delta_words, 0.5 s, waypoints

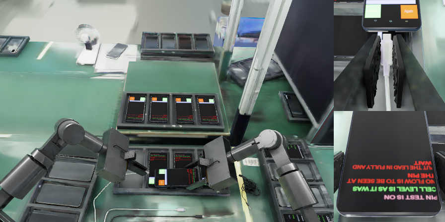R 110 861 524, -70 72 0, -1 -1 100, 74. L -61 831 527, 69 72 1, 1 1 -100, 9. Camera 914, 2 71 71, 100 -3 0

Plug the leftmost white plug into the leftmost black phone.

R left 3 up 1 tipaway 0 close 12 L right 6 down 7 near 1 tipaway 0 close 9
